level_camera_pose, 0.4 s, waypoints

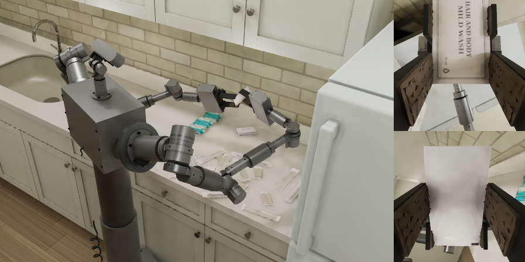R 208 954 1665, -57 -1 82, 34 91 24, 46. L 166 972 1655, 85 -20 -48, -34 -91 -24, 46. Camera 1275, 0 56 83, 100 0 0
R552739666443499582534591524046 L542743664585480452466409476046

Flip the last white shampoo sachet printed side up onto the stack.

R553738666443499582534591524059 L542743664585480452466409476042
